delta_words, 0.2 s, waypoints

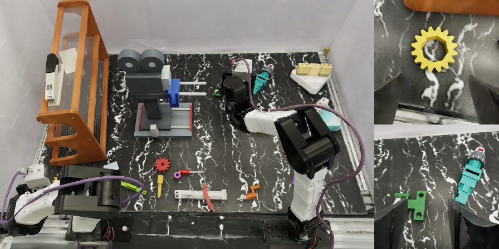R 157 806 663, 20 23 95, 98 -3 -20, 55. L -448 877 286, -12 57 81, 98 -5 18, 87. Camera 921, -3 85 52, 100 4 0

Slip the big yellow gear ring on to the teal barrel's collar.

R right 52 down 34 away 8 tipaway 2 cw 16 open 1 L left 3 up 10 away 9 tipaway 4 cw 2 tipleft 4 open 1
